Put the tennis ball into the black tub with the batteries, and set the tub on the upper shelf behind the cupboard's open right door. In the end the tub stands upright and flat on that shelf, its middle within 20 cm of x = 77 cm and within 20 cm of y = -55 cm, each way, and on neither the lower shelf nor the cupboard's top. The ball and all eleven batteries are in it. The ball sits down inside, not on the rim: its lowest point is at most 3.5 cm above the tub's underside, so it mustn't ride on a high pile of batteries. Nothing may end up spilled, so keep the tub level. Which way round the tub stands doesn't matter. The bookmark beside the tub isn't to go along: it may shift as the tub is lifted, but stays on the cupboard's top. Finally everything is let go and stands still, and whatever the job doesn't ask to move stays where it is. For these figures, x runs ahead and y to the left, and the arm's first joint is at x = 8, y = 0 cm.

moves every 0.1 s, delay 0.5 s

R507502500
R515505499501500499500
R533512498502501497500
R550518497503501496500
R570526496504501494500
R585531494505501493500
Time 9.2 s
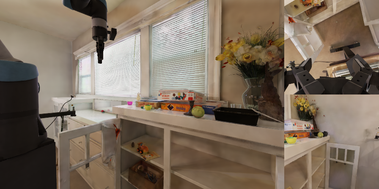C502 R447464405500600502539502408085

R595535493506501493500
R602537492506502492500
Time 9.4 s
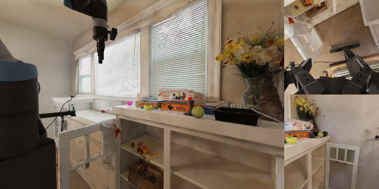C502 R450465405500600503539503408085

R605539492507502492500
R606539492507502492500
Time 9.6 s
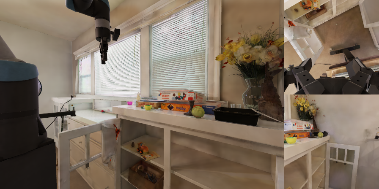C502 R456467405503600505538503408085

R606540492507502492500
R606540491507502492500
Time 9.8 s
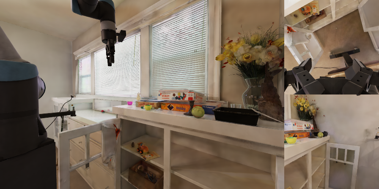C502 R467470405506600507538504408085

R606540491506502492500
R607540491506502491500
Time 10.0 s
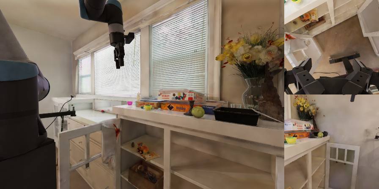C502 R479474404509599510537505407085

R607540492506502491500
R608539492507501491500
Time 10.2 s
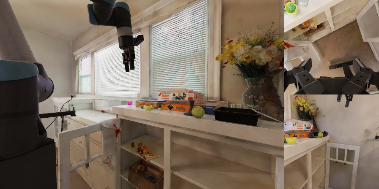C502 R492479403513598513537507407085

R608539492507501491500
R608539492507501491500
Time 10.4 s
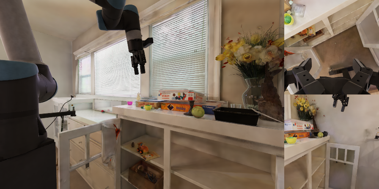C502 R505483403517597515536508407085

R601537493507501492500
R594535493506502493500
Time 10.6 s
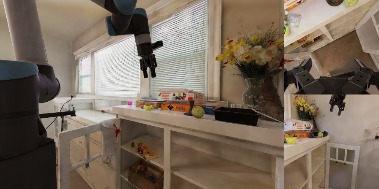C502 R518488402520596518536509407085

R575528494505501494500
R559523495504501496500
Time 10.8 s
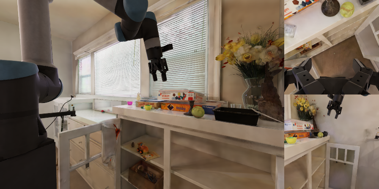C502 R531492401524595520536511407085

R539516496502501497500
R523510497
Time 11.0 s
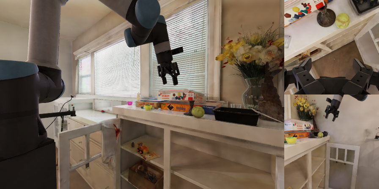C502 R544496401528593523536512408085

R512507498
R506504499
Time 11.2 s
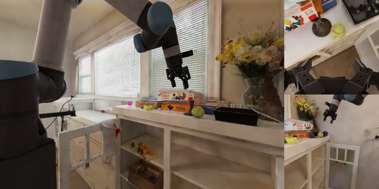C502 R555500400531592525536513408085

R503503499
R501503499
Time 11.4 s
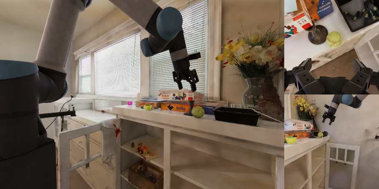C502 R562503400533591526536514408085

R501502499
hold
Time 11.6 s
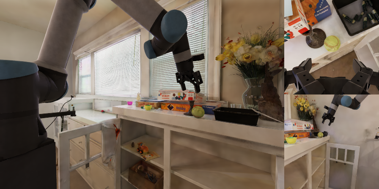C502 R564503399533590527536514408085

hold
hold
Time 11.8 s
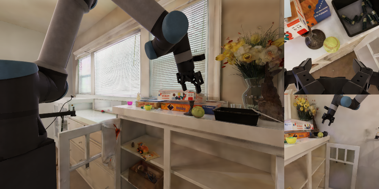C502 R565504399534590527536514408085

hold
hold
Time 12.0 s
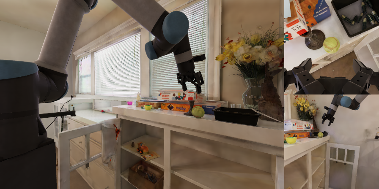C502 R565504399534590527536514408085

R501504502
R504508504
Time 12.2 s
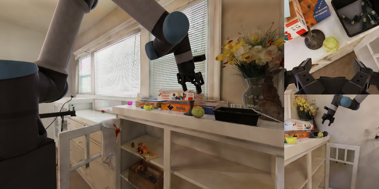C502 R565504399533590526535514408085

R509519508
R514528512
R520541518
R525551522
R527556523
R527558524
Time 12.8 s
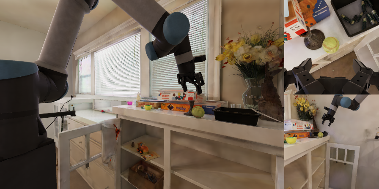C502 R566506399533590526535514407085

R523554521
R520550519
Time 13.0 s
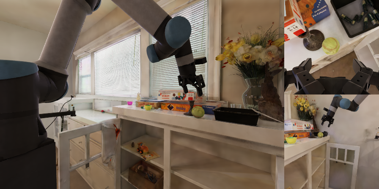C502 R567509401533591526535514407085

R515541516
R512533513
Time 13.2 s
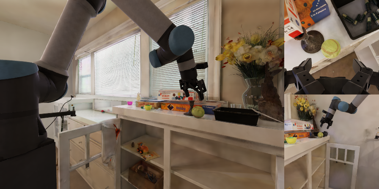C502 R571516403533591526535514407085

R508523509
R504514506
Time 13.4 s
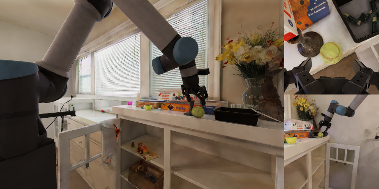C502 R574523406533591526535514407085

R502508504
R500504503
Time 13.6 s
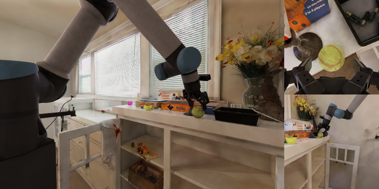C502 R576528408533591526535514407085

R500502503
R500501503
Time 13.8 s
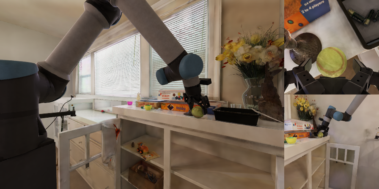C502 R578532409533590526535514407085

R499500502
hold
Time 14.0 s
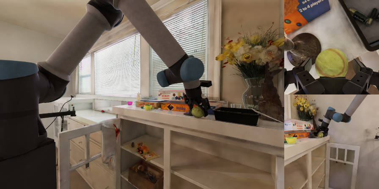C502 R578534409533590526535514407085

hold
hold
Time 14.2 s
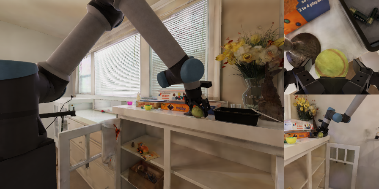C502 R578534409533590526535514407085

hold
hold
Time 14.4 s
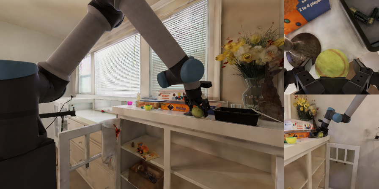C502 R578534410533590526535514407085

R500500500500500500460
R500499500500500500460
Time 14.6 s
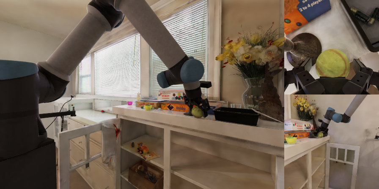C502 R578534410533590527535514408085

R500499500500500500460
hold
R500499500500500500460
R500499500500500500474
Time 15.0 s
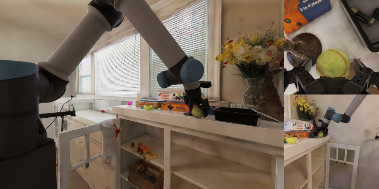C502 R578534410533590526535514408085

R500499500500500500476
R500499500500500500476
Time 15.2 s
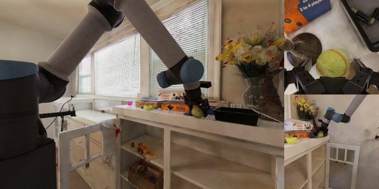C502 R578534410533590526535514408076

R499492499500500500476
R498486498
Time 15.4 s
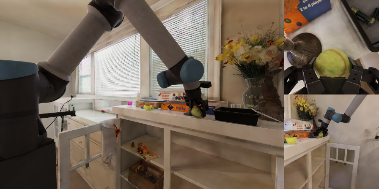C502 R578534410533590526535514408059

R497468496
R496454494
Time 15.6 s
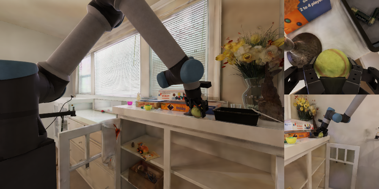C502 R578534410533590526535514408059

R515449489499494496490
R534449484497489492490
R560462480495484487490
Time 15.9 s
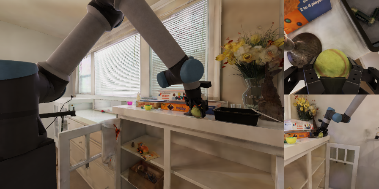C502 R578533410533591526535514408059

R579475478494480484490
R591486476493477482490
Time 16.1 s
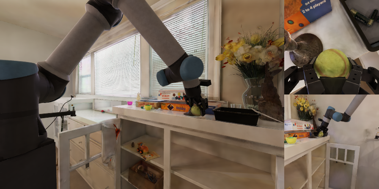C502 R578529410533591526535514408059

R598495476493476482490
R595500477493477482490
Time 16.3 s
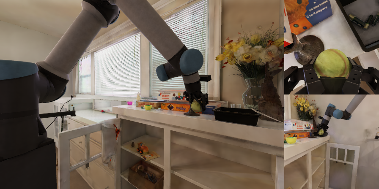C502 R579523409534590527538513408059

R589502478493478483490
R573503482494482486490
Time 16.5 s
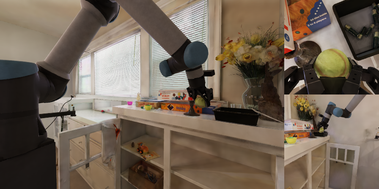C502 R586518406537589527545509411059

R558503485495486489490
R538504489497491493490
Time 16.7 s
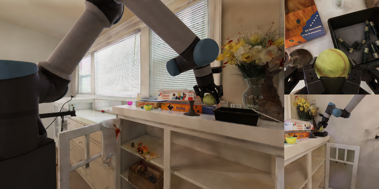C502 R598517404541587529554502416059

R524504493498494496490
R513504495499497498490
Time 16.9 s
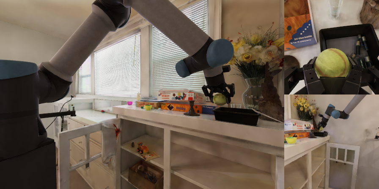C502 R609516401544584530562496422059

R507504497
R504504497
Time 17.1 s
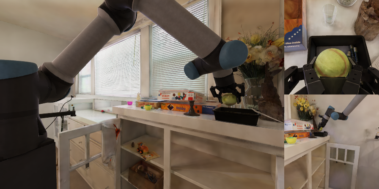C502 R617516400547582532567490427059

R502504498
R502504498
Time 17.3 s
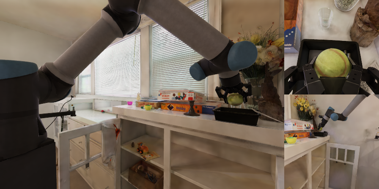C502 R622516399548581532569487429059

R501503499
hold
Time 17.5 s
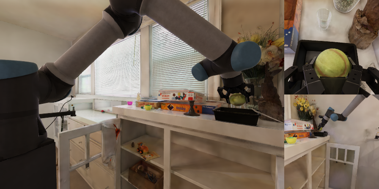C502 R623516398549581533570486430059

hold
hold
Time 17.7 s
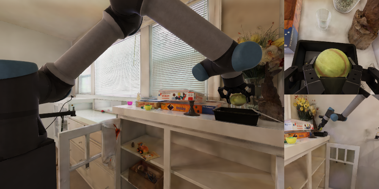C502 R623516398549581533570486430059

hold
hold
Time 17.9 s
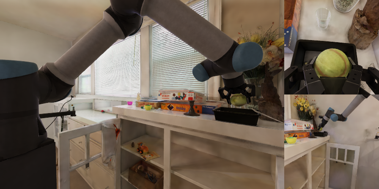C502 R623517398548581533570486430059

R500503501
R501506501
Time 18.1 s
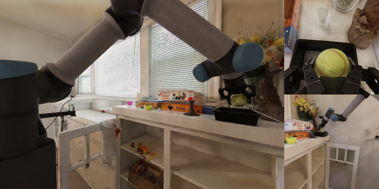C502 R623517398548581533570486430059

R502515503
R504524504
R505530505
R505534507
R504530506
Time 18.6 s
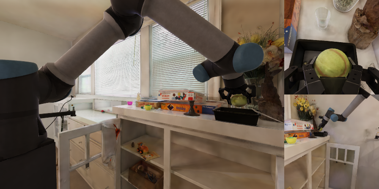C502 R624518398548581533570486430059

R504526506
R502518505500500500515
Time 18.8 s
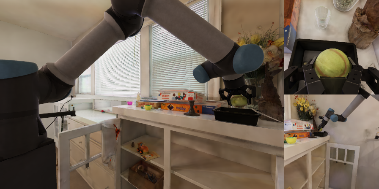C502 R624519398548581533570486430059

R501511504500500500515
R500506503500500500515
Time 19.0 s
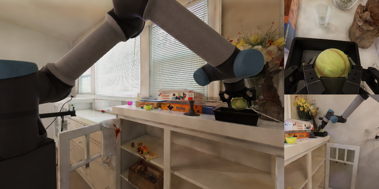C502 R625523398548581533570486430059

R500503503500500500515
R500502502500500500515
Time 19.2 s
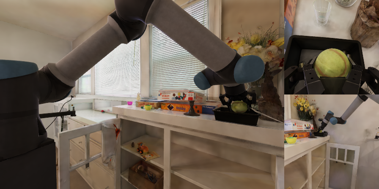C502 R625527399548581533570486430059

R500501502
hold
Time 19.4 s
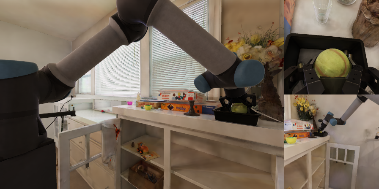C502 R626529399549581533570486430059

hold
hold
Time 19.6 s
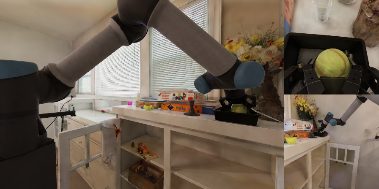C502 R626529399549581533570486430073

R496494498
R493489496
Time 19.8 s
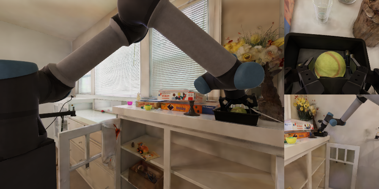C502 R626530399549581533570486430074

R486476490
R479463485
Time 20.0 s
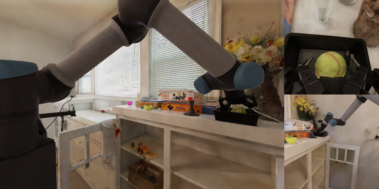C502 R626530400549581533570486430074

R465456485501499497491
R454453487502499494491
R441463497504498488475
R432474506506497484475
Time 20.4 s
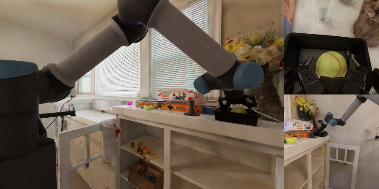C502 R625529400548581533570486430074

R430483512507496481466
R430490516507496480470
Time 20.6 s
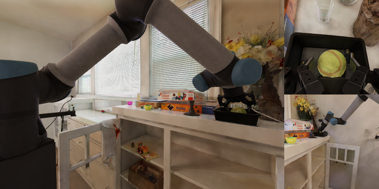C502 R622525398548581533570486430074

R441493515506496482473
R451494514505497485481
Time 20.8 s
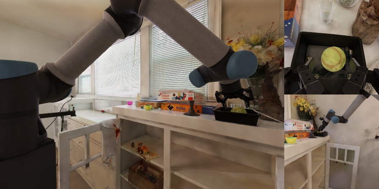C502 R616520397550579534570485430069

R467495509504498490488
R479495506503499494495
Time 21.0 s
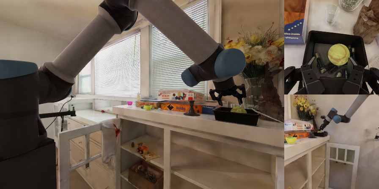C502 R608518398555575537570482431057

R488495503502499497500
R494495502
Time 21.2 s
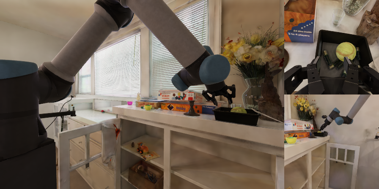C502 R599517400562568540569478432038

R496495501
R498496500
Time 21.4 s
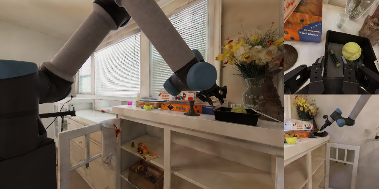C502 R595517401564565542569476432032

R499496500
R499497499
